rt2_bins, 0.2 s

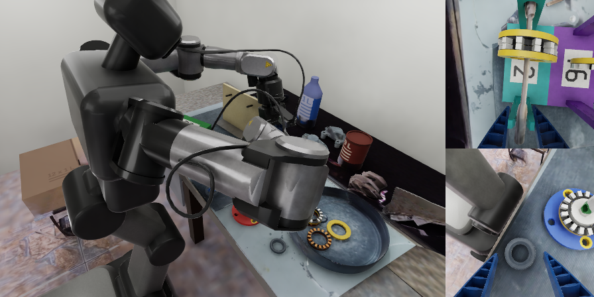R 192 -125 43, -29 50 -82, 86 50 0, 54. L 466 -90 75, 1 -33 -94, -100 7 -3, 26. Camera -111 -650 659, 42 67 -62, 84 -54 0

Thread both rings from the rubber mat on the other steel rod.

0 128 128 128 128 128 128 119 128 128 128 128 128 129 207
